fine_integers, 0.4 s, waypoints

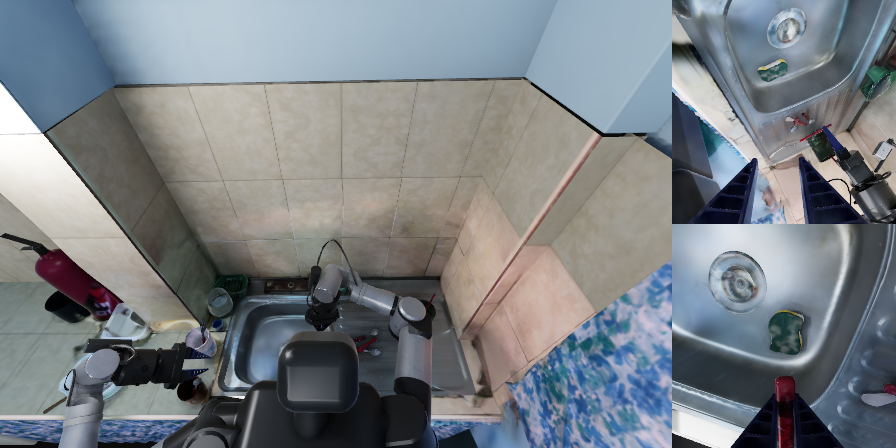R 352 11 110, -6 20 -98, 24 -95 -21, 13. L 195 362 222, 28 -62 -73, 92 -5 40, 32. Camera -111 -69 1156, 70 1 -71, 0 -100 -2
35160,1128,10998,-29131,-3671,560,1286,19480,36157,22248,18584,15306,-2424,3195

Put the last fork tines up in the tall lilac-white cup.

35561,8328,13798,-28193,3279,1814,0,23479,26157,22248,19557,9352,-639,3242
